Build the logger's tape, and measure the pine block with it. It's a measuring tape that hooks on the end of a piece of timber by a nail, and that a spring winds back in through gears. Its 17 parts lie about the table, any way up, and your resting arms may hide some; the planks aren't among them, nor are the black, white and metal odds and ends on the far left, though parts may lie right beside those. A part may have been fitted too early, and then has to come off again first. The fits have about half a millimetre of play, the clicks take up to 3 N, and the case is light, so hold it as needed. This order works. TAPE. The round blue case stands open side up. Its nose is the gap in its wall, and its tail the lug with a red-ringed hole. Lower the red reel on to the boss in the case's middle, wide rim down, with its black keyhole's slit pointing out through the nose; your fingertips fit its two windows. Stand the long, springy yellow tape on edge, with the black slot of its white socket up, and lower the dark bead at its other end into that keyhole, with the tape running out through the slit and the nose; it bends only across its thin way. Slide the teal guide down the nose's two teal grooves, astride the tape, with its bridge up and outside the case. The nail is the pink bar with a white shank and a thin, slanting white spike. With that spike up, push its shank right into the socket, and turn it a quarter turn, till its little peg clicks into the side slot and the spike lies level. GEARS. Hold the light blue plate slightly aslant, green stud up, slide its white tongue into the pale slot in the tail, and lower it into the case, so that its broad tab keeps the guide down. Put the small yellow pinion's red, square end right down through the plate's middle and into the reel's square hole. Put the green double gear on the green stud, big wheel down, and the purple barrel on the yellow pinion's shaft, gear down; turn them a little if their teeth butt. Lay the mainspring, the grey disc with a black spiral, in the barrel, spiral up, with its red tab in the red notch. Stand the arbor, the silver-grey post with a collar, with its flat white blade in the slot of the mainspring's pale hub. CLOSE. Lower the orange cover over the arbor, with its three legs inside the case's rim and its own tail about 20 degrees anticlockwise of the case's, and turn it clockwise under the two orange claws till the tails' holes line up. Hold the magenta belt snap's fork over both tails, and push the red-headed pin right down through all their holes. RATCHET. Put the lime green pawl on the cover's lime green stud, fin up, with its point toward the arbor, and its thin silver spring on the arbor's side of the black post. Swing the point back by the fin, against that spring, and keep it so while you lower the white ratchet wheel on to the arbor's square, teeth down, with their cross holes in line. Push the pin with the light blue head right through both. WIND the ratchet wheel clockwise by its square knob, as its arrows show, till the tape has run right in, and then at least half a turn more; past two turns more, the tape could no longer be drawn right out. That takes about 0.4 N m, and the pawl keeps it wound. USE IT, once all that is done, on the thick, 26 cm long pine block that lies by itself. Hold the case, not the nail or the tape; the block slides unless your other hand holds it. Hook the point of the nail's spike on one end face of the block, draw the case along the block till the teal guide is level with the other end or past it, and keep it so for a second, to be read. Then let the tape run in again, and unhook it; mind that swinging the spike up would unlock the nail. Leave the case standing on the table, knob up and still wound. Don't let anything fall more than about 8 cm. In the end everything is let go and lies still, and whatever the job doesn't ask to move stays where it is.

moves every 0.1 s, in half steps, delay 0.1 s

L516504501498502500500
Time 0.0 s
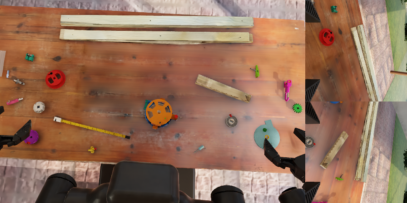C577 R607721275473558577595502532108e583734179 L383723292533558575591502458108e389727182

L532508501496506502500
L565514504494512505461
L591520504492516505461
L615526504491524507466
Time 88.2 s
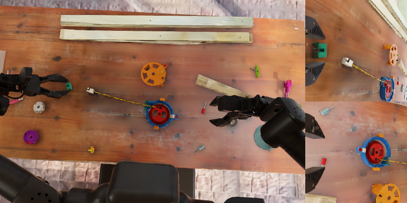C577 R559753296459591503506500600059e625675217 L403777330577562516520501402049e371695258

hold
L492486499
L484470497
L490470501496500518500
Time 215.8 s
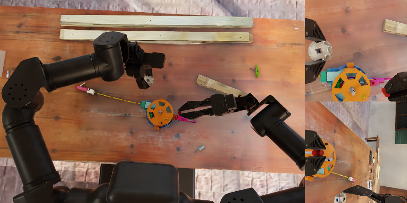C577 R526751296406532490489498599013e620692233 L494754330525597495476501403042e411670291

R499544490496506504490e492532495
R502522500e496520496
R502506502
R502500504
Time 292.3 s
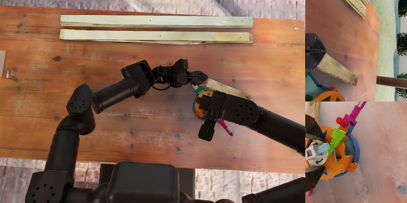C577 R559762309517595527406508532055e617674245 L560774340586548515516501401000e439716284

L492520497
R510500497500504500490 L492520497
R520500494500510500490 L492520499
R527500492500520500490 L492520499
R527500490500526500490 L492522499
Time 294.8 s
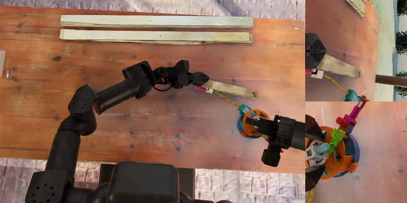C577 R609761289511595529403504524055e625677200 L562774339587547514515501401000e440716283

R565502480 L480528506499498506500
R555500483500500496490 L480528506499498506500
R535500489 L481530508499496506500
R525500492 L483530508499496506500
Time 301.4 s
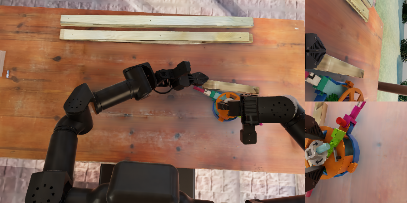C577 R580762308505595531400507494055e623677230 L561774339583551522525501403000e437716284

L534506471498486498500
L518514480
L502512498
L496512498
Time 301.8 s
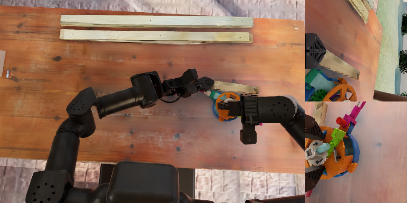C577 R580762308505595531400507494055e623677230 L567774335582550529533500406000e438718282

L494512499
L496512498
L496512498
L494512499
L494512499
L496512498
L494514499
L492518499
L492520497
L490524497
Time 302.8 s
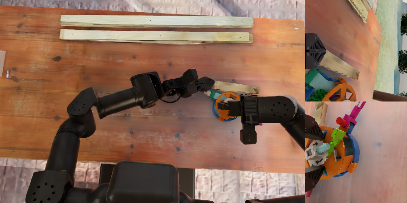C577 R580762308505595531400507494055e623677230 L567774335582549529533500406000e439719282

L488528497
L486532497
L484534495499498506500
L484538495499498506500
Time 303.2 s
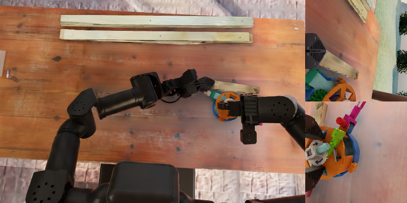C577 R580762308505595531400507494055e623677230 L567774335583548529533500406000e439719281

L484538495497498506500
L482540496497498508500
L482540496497498508500
L482540496497498508500
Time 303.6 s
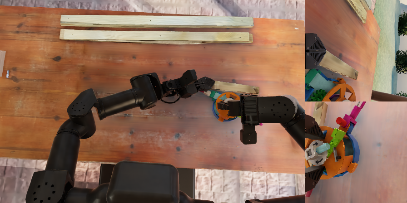C577 R580762308505595531400507494055e623677230 L567774335583547530533501406000e438720281

L481542494497498508500
L479542494497498508500
L479544494497500508500
L479544494497500508500
L479546494497498508500
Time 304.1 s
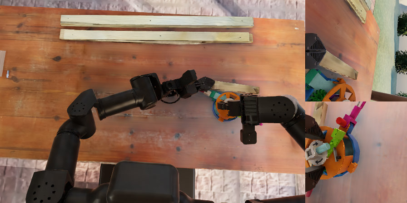C577 R580762308505595531400507494055e623677230 L567774335583547530534501406000e438720281

L477546494497498510500
L477548494495500510500
L477548494495500510500
L477550494495500510500
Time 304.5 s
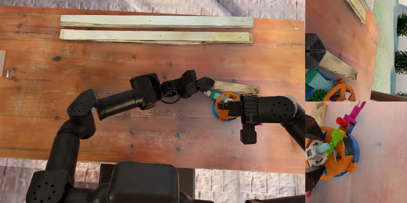C577 R580762308505595531400507494055e623677230 L567774335583546530534501406000e438720281

L477550494497498510500
L477550494497498510500
L475552494497498510500
L475552494495498510500
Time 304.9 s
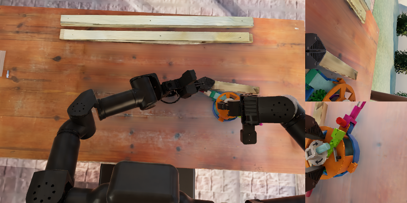C577 R580762308505595531400507494055e623677230 L568774335584546530534501406000e438720281

L475552494495500510500
L475554494495500512500
R504500500 L475554494495498512500
R510500499 L475554494495498512500
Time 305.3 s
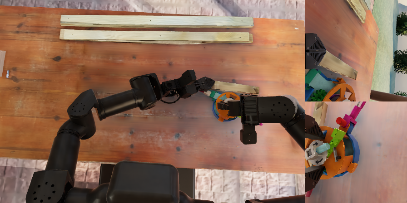C577 R580762308505595531400507494055e623677230 L568774335584546530533500406000e438720281

R516500499500502500490 L475556492495498512500
R520500500500504500490 L473556492495498512500
R520500500502504500490 L473556492495498512500
R522498500502504498490 L473558492495498512500
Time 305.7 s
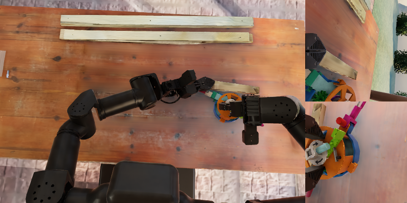C577 R582762307505595531400507494055e623676229 L568774335584546530533500406000e438720281

R524500498 L473558492495498512500
R526500498500504498490 L473558492495498512500
R532500499 L473560492495498512500
R534500499 L473560492495498512500
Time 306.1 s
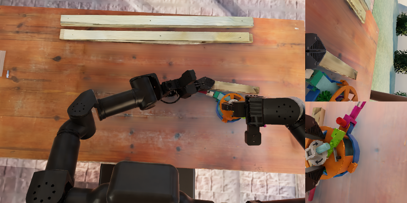C577 R584762307505595531400507496055e624676227 L568774335584546530533500406000e438720281

R538500497 L473560492495498512500
R540500497 L471560492495498512500
R542500496 L471562492495498512500
R544502498 L471562492495498512500
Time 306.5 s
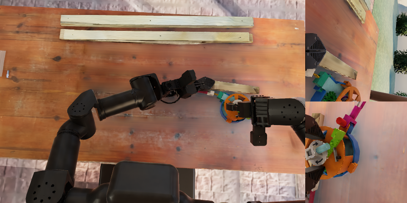C577 R589762306505595531400506496055e624676225 L568774335584545530534500406000e438721281

R542502498 L471562492495498512500
R538500497 L471562492495500512500
R528500498 L471564492495500512500
R520502498 L469564493495498514500
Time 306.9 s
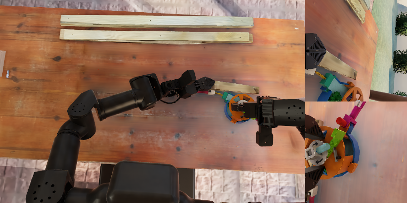C577 R595762306505595531400507496055e624676223 L568774335584545530533500406000e438721280

R514502499 L469564493495498514500
R512502499 L469564493495498514500
R512502499 L469566493495498514500
R512502499 L469566493495498514500
